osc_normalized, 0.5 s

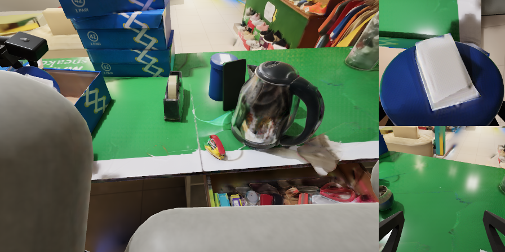R 444 -554 239, 88 38 -30, 39 -92 -2, 89. L 385 397 206, 4 -13 -99, -100 5 -5, 83. Base. Camera 63 63 446, 67 -2 -74, -3 -100 0

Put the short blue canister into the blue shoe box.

[0.000, 0.000, 0.000, 0.000, 0.000, 0.000, -0.99, 0.026, 0.407, -0.196, 0.275, 0.060, -0.050, -0.70, 0.000, 0.000, 0.000]
